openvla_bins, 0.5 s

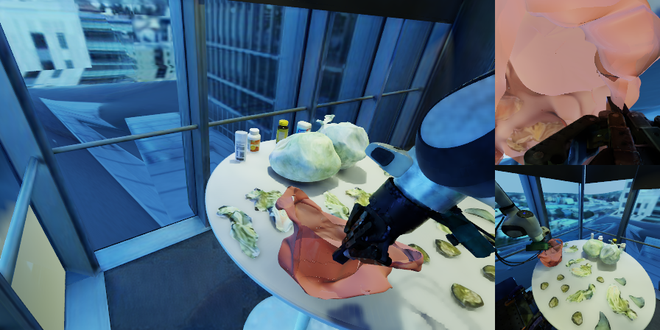R 169 163 432, -45 74 50, -17 48 -86, 3. Camera 444, 5 -87 -48

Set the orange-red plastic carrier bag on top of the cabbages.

131 63 92 128 128 128 0
